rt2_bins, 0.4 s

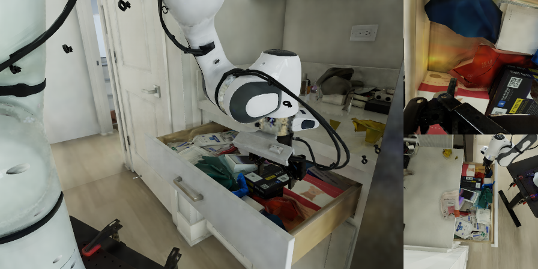R 472 -262 -59, 18 -1 -98, 27 96 4, 87. Camera -122 -368 316, 81 45 -38, 48 -88 -3

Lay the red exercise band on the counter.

0 131 126 92 128 128 128 0
